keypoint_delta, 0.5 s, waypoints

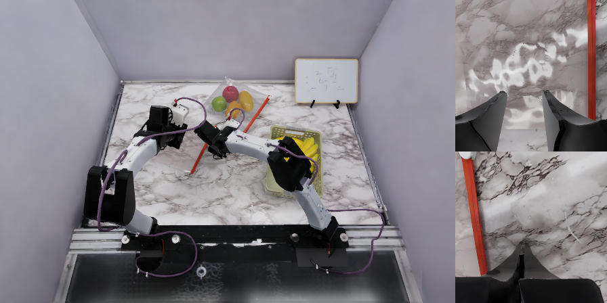R -28 928 526, 6 82 57, 91 20 -38, 0. L -201 853 540, 22 72 65, 90 10 -42, 41. Camera 951, 1 87 49, 100 -1 0

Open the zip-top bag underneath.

R468513502516469533516470533 L488514615483539435489554426
